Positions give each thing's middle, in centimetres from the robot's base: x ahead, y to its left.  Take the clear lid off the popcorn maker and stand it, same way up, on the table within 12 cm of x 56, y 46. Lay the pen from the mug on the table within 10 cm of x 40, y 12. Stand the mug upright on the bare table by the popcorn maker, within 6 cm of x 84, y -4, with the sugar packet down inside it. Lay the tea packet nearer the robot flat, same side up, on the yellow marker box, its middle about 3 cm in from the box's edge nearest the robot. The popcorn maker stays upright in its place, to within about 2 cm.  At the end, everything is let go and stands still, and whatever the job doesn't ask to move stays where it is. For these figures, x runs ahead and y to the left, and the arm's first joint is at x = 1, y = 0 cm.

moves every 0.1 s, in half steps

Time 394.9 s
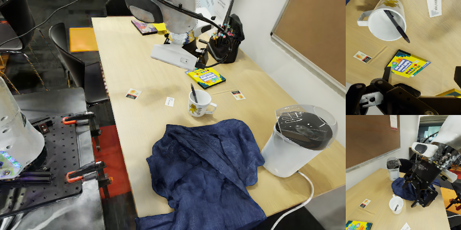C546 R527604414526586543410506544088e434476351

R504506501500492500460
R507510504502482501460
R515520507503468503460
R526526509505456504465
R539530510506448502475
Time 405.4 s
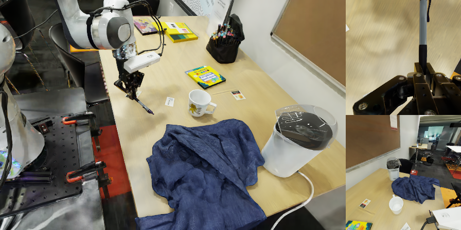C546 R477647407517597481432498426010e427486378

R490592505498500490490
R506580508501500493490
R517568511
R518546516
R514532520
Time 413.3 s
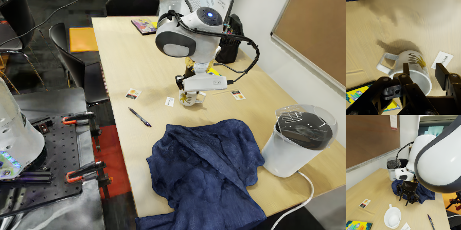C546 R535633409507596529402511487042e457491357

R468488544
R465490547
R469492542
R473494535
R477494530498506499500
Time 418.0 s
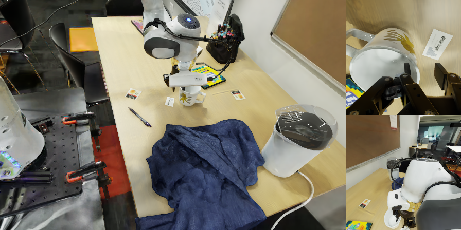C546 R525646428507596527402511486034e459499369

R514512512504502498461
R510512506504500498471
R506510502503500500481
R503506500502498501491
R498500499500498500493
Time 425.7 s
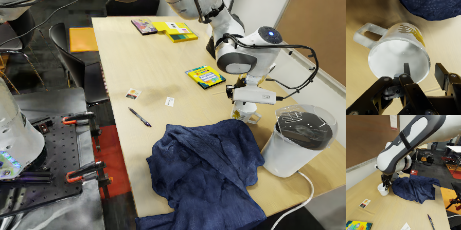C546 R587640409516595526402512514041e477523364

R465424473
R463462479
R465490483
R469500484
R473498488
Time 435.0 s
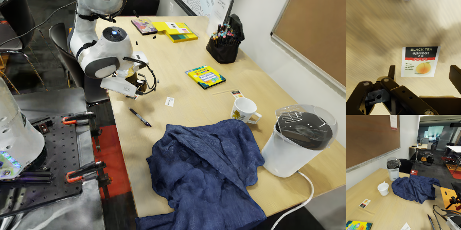C546 R474660433510593534404500528077e462505373

R507540516
R508532515
R508528515
R507524514
R507522514
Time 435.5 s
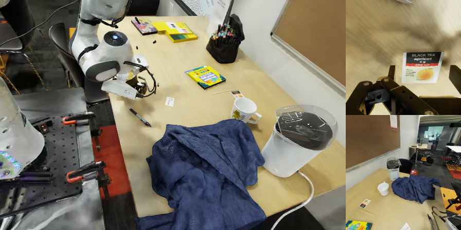C546 R475663433510593534404500528077e463509374

R505518512
R505516512
R505516512
R505516512
R504512511503500500487
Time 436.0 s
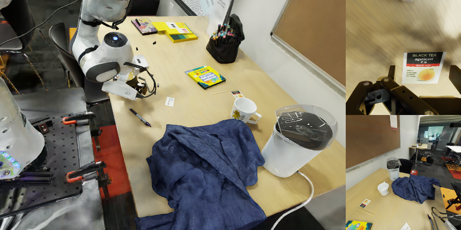C546 R475664434511593535404500529076e464510375

R503506508503500500487
R502500507503500500469
R500500500499500502479
R500496497499500502480
R499500492497500503489
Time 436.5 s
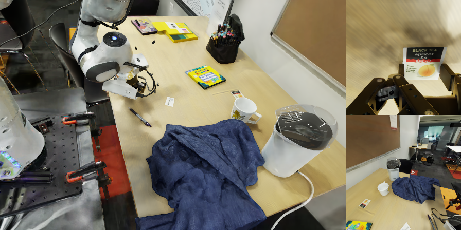C546 R475663436512592536404501528054e464510375

R499500492497500503490
R499500492497500503490
R499488492
R499478492
R499460492
R499444492
R495448490
R491456489
R485468487498502506490
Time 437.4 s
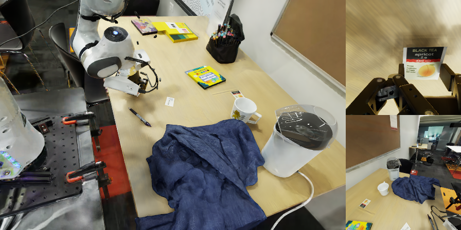C546 R477658436513592536404503528054e462506374

R483478486498502506490
R482484487498502506490
R483484489499502507490
R488484492
R494486495e491482492
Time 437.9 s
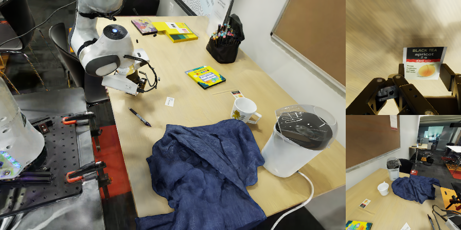C546 R476657435511593535404501528054e461504372

R497490497e491488498
R497496500
hold
R502506501
R504506501
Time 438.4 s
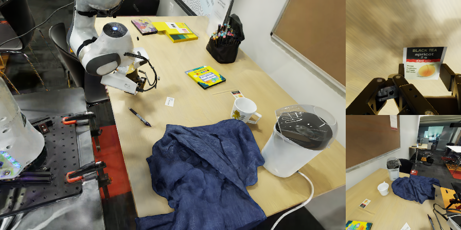C546 R475655434510593535404499529054e460502371

R503506503
R502504504
R500504506
R500502506
R503502505
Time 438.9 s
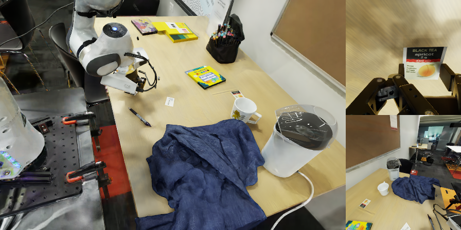C546 R475656434510593535404500528054e460502372

R505502504
R505502504
R503502503
R502504501
R502504501
hold
R527502515
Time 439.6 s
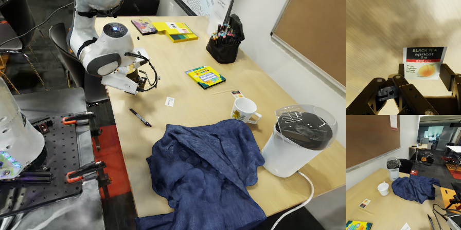C546 R476655435511593536404500529054e460502372

R553500527500496500490
R552500526
R565500532
R571500534500494500490
R581502540500492500490
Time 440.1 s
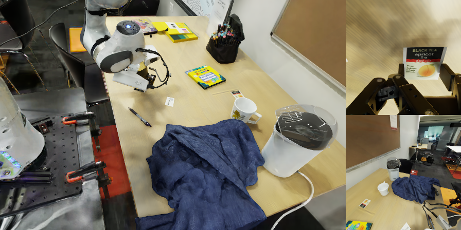C546 R486654440511593536404500528054e461503371

R563504530500492500490
R568504531500492500490
R571504534499492502490
R580504542499490502490
R564504533500492500490
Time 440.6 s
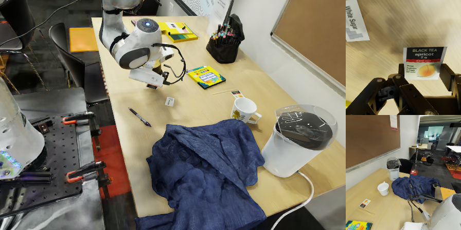C546 R499654446510593536403500526054e464506370

R567504536500492500490
R570504536500492500490
R579504543500490500490
R565502535500492500490
R568504537500492500490
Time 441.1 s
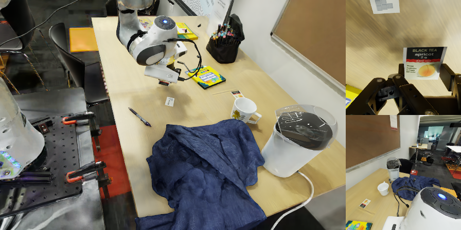C546 R512653453510593536403501524054e466509371

R571504540499492502490
R580502545500490503490
R565502537502492501490
R570502538502492501490
R573504541502492501490
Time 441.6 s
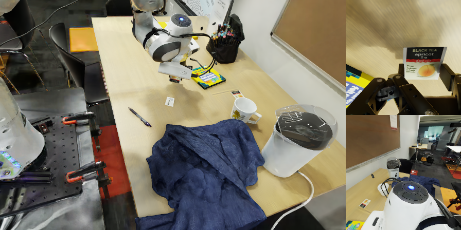C546 R524652458508593536402500522054e469514371

R580502547502490501490
R566504540500492500490
R570504541500492500490
R574504542500492500490
R583500550502490501490
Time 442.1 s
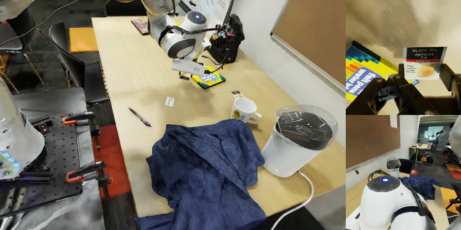C546 R537650464507593536402500519054e472522372

R567502541503492500490
R572504545503492500490
R573506549503492500490
R581504553500490500490
R577522552501492498490
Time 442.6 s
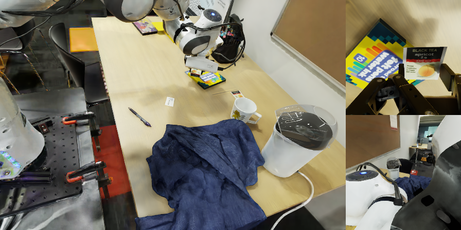C546 R550649470506593536401500516054e475532374

R568540547501492498490
R547556535503494500490
R529562525
R518550518
R512532513
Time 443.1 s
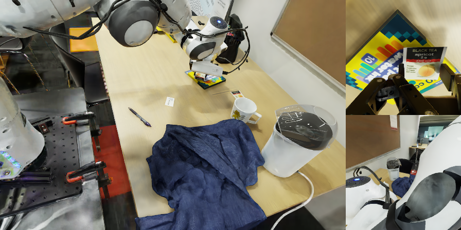C546 R556657474505593536401499515054e475546378

R511516512
R508506509
R506500508501496498516
R503500505500496500516
R500502506500496500516
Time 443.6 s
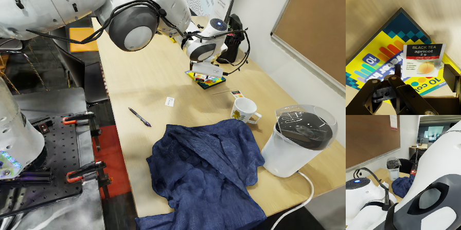C546 R557658475505593536401500515066e475549378

R499502504500496500507
R500490503
R500474503
R502454501
R497438500
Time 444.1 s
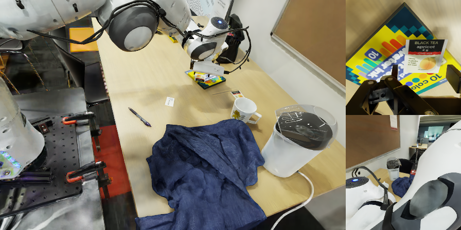C546 R558655476506593537401501514070e475549378

R494444498
R490458494
R484476491
R481488489
R481494489
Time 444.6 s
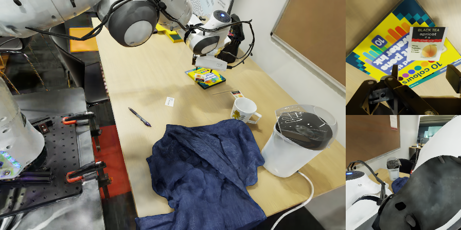C546 R559650477507593537401502513070e475546378

R481492489
R483492489
R482498490
R482506490
R483512496
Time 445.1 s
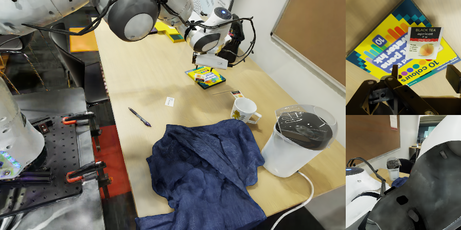C546 R558648475506593536401501513070e475542377

R487514500
R493508505
R499502507
R503498508
R506498508
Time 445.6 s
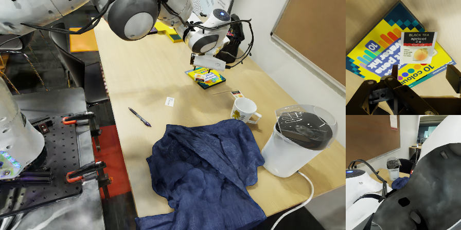C546 R556649475504593536401499513070e475542377

R506498505
R507500504
R506500502
R504502501
R503502503
R503502503
R503502503
R503502503
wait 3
R502504501
